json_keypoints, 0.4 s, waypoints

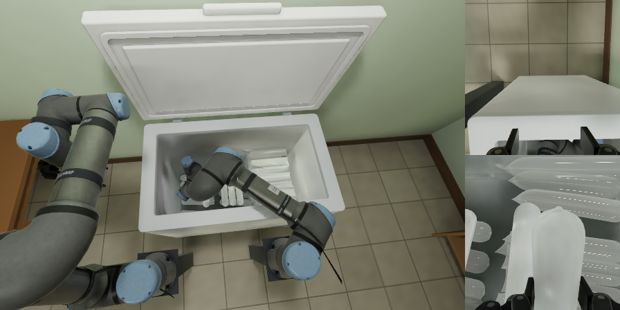R 457 133 202, -30 -8 -95, -5 100 -7, 44. L 351 409 910, 0 0 -100, 100 0 0, 64. Camera 78 1 1688, 38 -9 -92, -11 -99 5
{"right": {"points": [492.8, 143.2, 316.2, 458.7, 101.4, 204.3, 455.3, 165.2, 199.9]}, "left": {"points": [350.7, 408.6, 1029.9, 392.7, 408.4, 909.9, 308.4, 408.7, 910.0]}}

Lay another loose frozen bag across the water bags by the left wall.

{"right": {"points": [476.1, 143.5, 284.0, 435.3, 121.2, 172.8, 434.4, 145.1, 170.9]}, "left": {"points": [350.7, 408.6, 1029.8, 392.4, 408.4, 909.8, 308.6, 408.7, 909.9]}}
